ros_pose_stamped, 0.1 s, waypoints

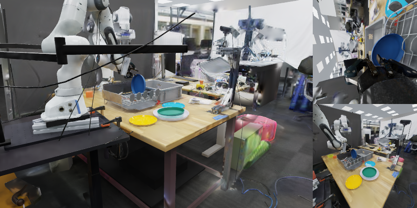R 582 374 244, 92 10 -38, -38 -5 -92, 35. Camera -220 -1120 476, 53 80 -28, 83 -56 0
pose: {position: {x: 0.5816, y: 0.3740, z: 0.2439}, orientation: {x: -0.622, y: 0.551, z: -0.373, w: 0.413}}
gripper: {position: 0.0352}

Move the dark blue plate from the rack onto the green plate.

pose: {position: {x: 0.6019, y: 0.3798, z: 0.2309}, orientation: {x: -0.627, y: 0.551, z: -0.369, w: 0.409}}
gripper: {position: 0.0353}
